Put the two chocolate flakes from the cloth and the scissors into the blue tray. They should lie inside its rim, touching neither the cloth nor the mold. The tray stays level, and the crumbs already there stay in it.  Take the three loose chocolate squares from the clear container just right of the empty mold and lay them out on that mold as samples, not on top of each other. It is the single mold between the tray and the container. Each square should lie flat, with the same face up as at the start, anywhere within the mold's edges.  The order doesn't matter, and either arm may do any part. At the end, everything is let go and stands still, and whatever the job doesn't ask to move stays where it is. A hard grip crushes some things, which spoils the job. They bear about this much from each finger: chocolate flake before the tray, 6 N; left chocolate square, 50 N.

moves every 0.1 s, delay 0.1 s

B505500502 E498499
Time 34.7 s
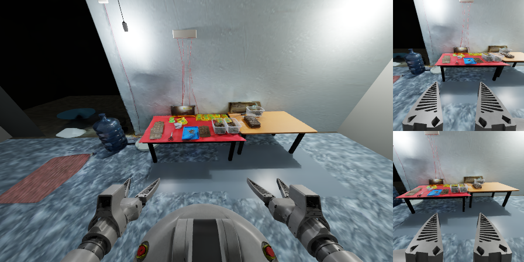C533 R577613328500538592600502499119e556560169 L447613329501538592600500499119e445557167 E500533

B510500502
B515500502
B519500503
B521500503
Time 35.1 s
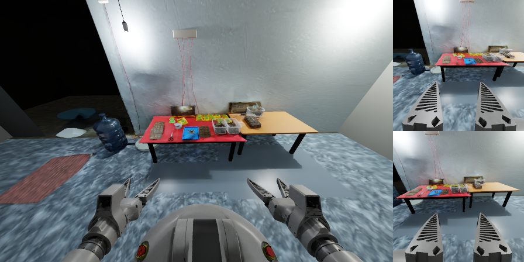C533 R577613329500538592600502499119e556560169 L447613330501538592600500499119e445557168 E500533

B521500503
B522501503
B522501503
B522501502
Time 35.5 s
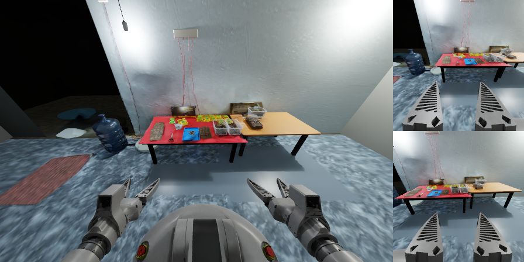C533 R572611327501538592600502498119e549558168 L441612329501538592600500499119e439555167 E500533

B522501502
B522501503
B522501503
B522501503
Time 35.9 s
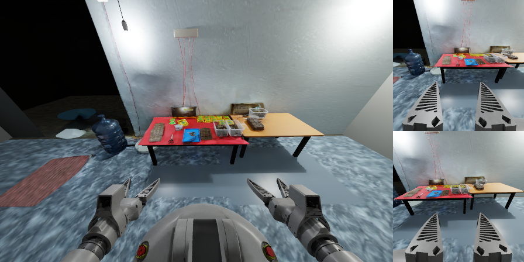C533 R570612322500538592600502499119e549559162 L439612322500538592600500500119e438556160 E500533

B522501503
B522501503
B522502502
B522502502
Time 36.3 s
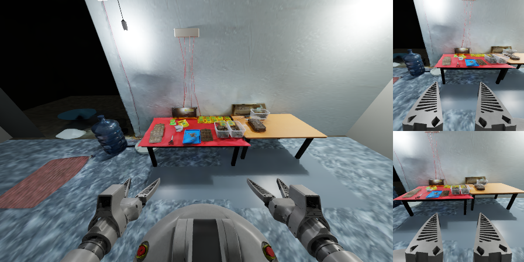C533 R572615324502538592600502497119e549562165 L442615327502538592600500498119e438559165 E500533

B522502503
B522502503
B522501503
B522501503
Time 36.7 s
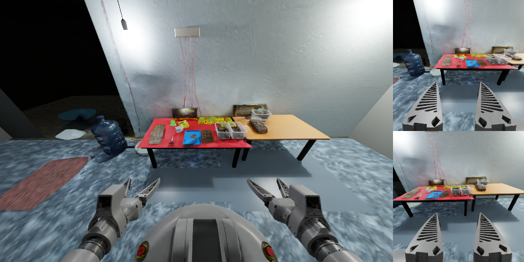C533 R571618328500538592600502499119e550565168 L441618329501538592600500499119e439562167 E500533

B522501503
B522502502
B522502502
B522502503
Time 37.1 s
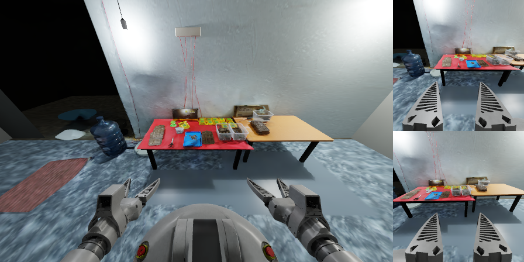C533 R570617324501538592600502499119e548565164 L439618325501538592600500499119e437562163 E500533

B522502503
B522502503
B522501503
B522501503
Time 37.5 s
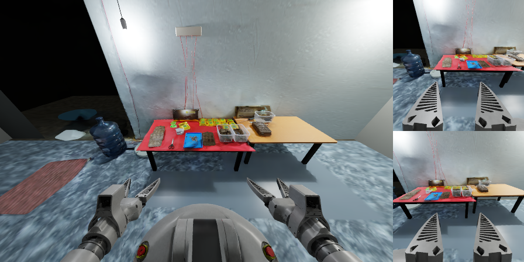C533 R572615327501538592600502499119e550562167 L441615328501538592600500499119e440559166 E500533

B522501503
B522502503
B522502502
B523502502
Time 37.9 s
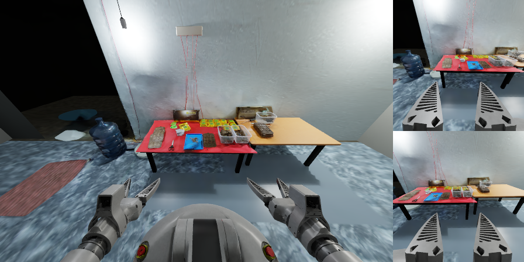C533 R571612326501538592600502499119e549559167 L440612328501538592600500499119e439556166 E500533

B523502503
B523501503
B522501503
B522501503
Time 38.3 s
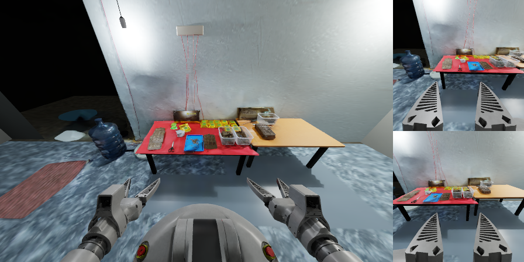C532 R571613329500538592600502499119e551560169 L441613329500538592600500500119e440557167 E500533

B522502503
B522502502
B522502502
B522502503
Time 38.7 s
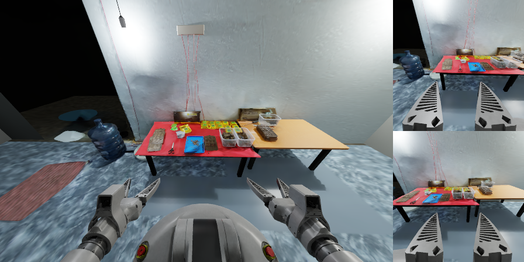C533 R574613326501538592600502499119e552560166 L443613327501538592600500499119e441557165 E500533

B522502503
B522501503
B522501503
B522501503
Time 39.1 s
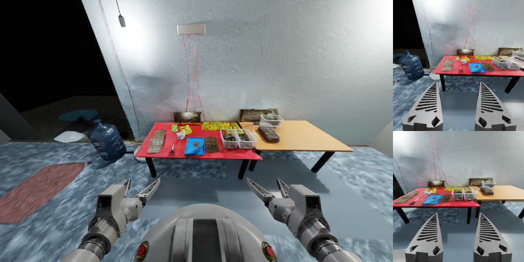C533 R571615322500538592600502499119e551563163 L440616322500538592600500500119e440560160 E500533

B522502503
B522502502
B522502502
B522502503
